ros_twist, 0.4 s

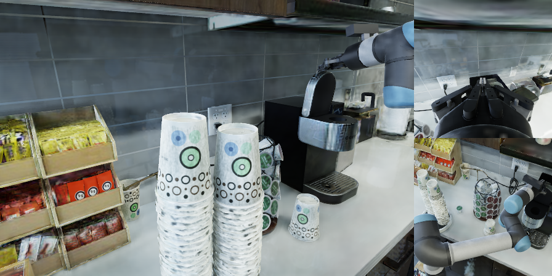R 650 -273 465, 94 -21 -26, -22 -98 0, 1. Camera 147 505 503, 81 -50 -31, -53 -85 -3

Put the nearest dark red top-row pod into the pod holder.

twist: {linear: {x: -0.032, y: 0.000, z: 0.004}, angular: {x: 0.00, y: 0.00, z: 0.01}}
gripper: {position: 0.041}
